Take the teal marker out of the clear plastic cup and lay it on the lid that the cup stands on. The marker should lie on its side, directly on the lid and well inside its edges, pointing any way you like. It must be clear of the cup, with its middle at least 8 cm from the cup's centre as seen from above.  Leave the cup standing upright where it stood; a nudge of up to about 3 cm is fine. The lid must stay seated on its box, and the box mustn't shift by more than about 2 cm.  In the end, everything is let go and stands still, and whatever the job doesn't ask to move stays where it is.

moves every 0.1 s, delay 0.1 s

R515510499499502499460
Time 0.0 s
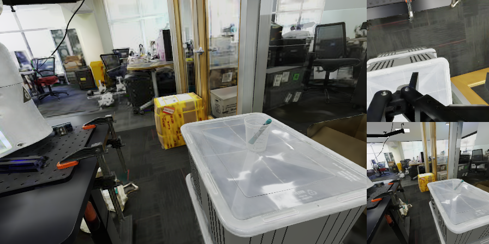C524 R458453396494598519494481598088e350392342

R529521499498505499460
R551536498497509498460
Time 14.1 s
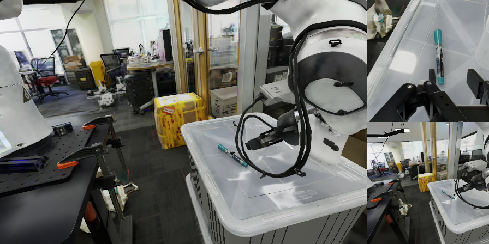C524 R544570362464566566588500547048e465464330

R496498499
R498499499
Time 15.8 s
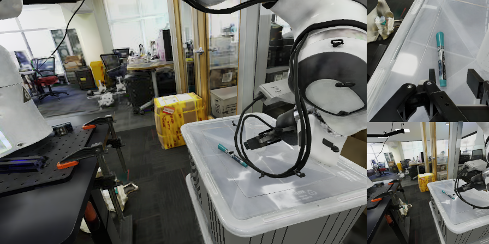C524 R543569362463565567588501548048e465464330

hold
hold
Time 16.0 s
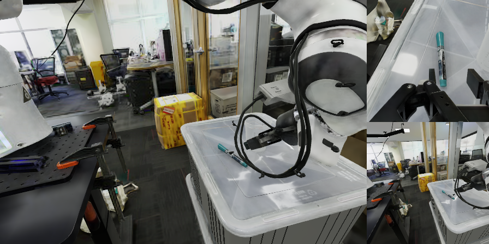C524 R543569362463565567588501548048e465464330

hold
hold
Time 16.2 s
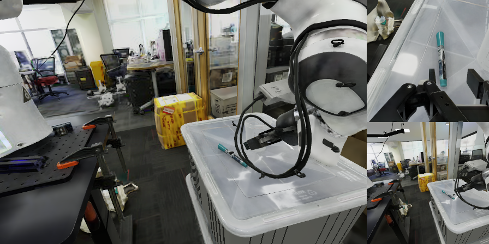C524 R543569362463565567588501548048e465464330

done
